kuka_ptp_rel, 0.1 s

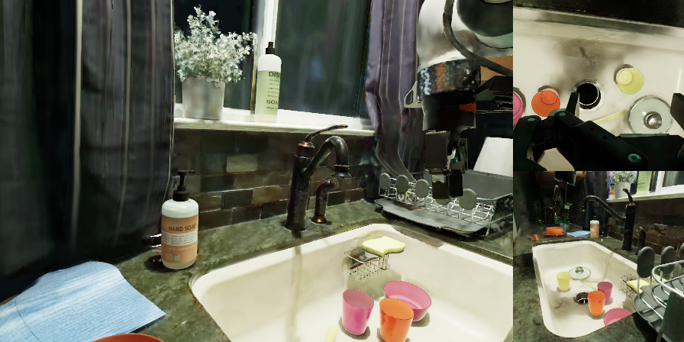R joints 7 -29 5 -151 7 111 -2, 314 88 181, -20 4 -98, -14 99 7, 88. Camera 122 615 287, 81 -56 -18, -55 -83 8

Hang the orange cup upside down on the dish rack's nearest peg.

PTP_REL {A1 0.45, A2 1.13, A3 0.08, A4 -0.31, A5 -1.78, A6 1.11, A7 -2.38}
